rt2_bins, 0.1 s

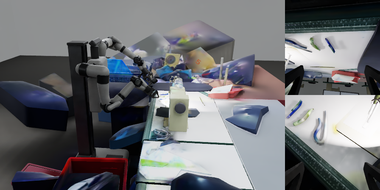R 432 112 87, 56 54 -63, 64 -76 -8, 89. L 384 394 116, 57 -15 -81, 15 99 -8, 89. Camera 548 -1809 788, -11 93 -34, 99 11 0

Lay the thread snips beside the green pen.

0 128 128 128 128 128 128 1 128 128 128 128 128 128 0
